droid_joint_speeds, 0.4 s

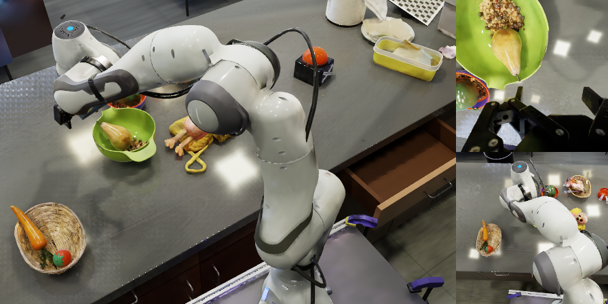R joints 21 19 3 -101 -6 134 10, 645 278 165, 24 4 -97, -28 96 -2, 88. Camera -443 454 1118, 58 -35 -73, -52 -85 0

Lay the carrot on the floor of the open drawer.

[0.14, -0.08, 0.04, -0.12, -0.08, 0.04, 0.26, 0.00]
